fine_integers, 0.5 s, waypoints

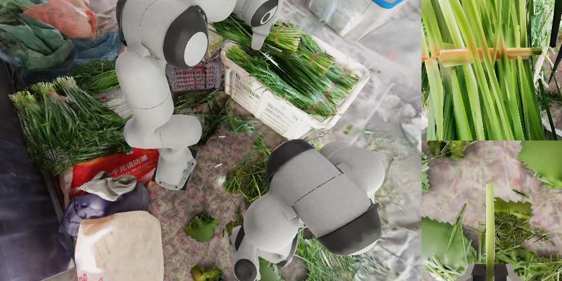R -300 -118 189, 12 -17 -98, 80 59 0, 7. L 550 62 512, 16 -3 -99, -98 11 -16, 65. Camera -208 81 1160, 34 9 -94, 28 -96 1
-29977,-11778,18862,13293,26382,-1428,688,54979,6186,51216,-20164,22632,-1931,6476

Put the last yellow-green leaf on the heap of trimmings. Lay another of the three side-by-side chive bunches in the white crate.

-29912,-24475,15255,5045,28896,-506,913,62156,-13193,49275,-16837,25108,-2583,5856
